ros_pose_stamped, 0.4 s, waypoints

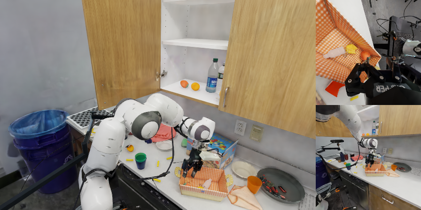R 493 -3 142, -45 -11 -89, -89 3 45, 68. Camera -51 -567 938, 47 78 -42, 86 -52 0
pose: {position: {x: 0.4927, y: -0.0031, z: 0.1425}, orientation: {x: 0.686, y: -0.687, z: -0.122, w: 0.205}}
gripper: {position: 0.0677}

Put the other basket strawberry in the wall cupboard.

pose: {position: {x: 0.5085, y: 0.0081, z: 0.1326}, orientation: {x: 0.702, y: -0.670, z: -0.121, w: 0.207}}
gripper: {position: 0.0682}
